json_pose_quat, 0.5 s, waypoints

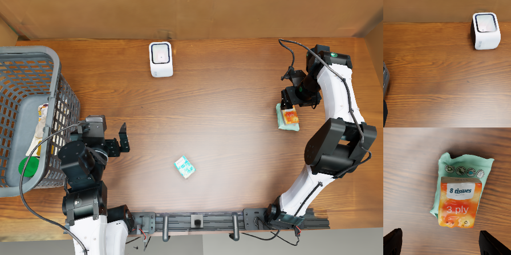R 380 -342 116, -4 0 -100, 13 -99 -1, 66. L 274 272 231, 90 1 -43, 1 -100 0, 98. Camera 37 40 896, 32 -3 -95, -3 -100 2
{"right": {"position": [0.380, -0.342, 0.116], "rotation": [0.003, -0.998, -0.064, 0.019], "gripper": 0.066}, "left": {"position": [0.274, 0.272, 0.231], "rotation": [0.003, -0.847, -0.003, -0.532], "gripper": 0.098}}

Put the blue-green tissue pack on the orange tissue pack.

{"right": {"position": [0.293, -0.139, 0.154], "rotation": [-0.005, -0.978, -0.207, 0.010], "gripper": 0.078}, "left": {"gripper": 0.099}}
